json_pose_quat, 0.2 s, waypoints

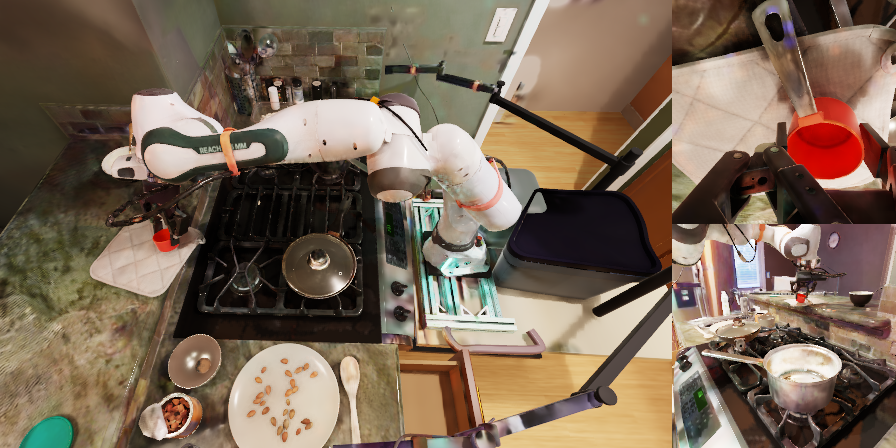R 777 179 210, 19 38 -91, -89 45 0, 54. Camera 335 584 878, 3 -57 -82, -100 -6 0
{"arm": {"position": [0.777, 0.179, 0.210], "rotation": [0.183, -0.510, 0.833, 0.115], "gripper": 0.054}}

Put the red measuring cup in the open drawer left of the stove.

{"arm": {"position": [0.773, 0.178, 0.213], "rotation": [0.182, -0.511, 0.833, 0.113], "gripper": 0.014}}
